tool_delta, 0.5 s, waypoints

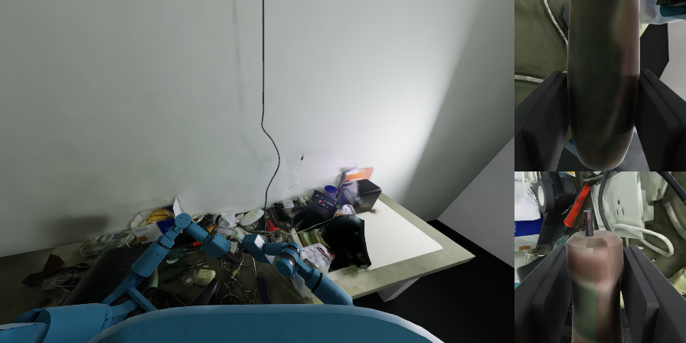R -95 707 412, -73 58 37, 53 81 -23, 24. L -128 704 351, 72 64 -25, 61 -76 -21, 30. Base. Camera 867, -2 53 85, 100 3 0

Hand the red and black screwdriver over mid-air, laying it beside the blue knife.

R502500498500500500476 L498499491501500500511 B500500500
